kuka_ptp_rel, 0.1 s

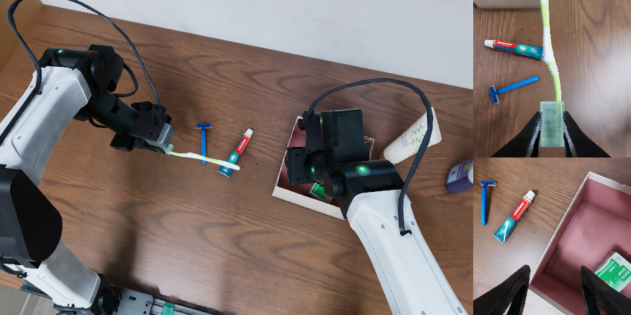R joints 21 97 75 -40 -9 2, 381 -84 149, 37 31 -87, 38 -91 -16, 49. L joints 8 110 92 -81 34 107, 338 209 152, -5 -57 -82, -100 8 0, 20. Camera 141 -9 760, 33 8 -94, 24 -97 0

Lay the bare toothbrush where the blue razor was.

R: PTP_REL {A1 1.17, A2 0.42, A3 0.72, A4 -0.25, A5 -4.48, A6 -7.60}
R: GRIP(42.2)
L: GRIP(13.9)
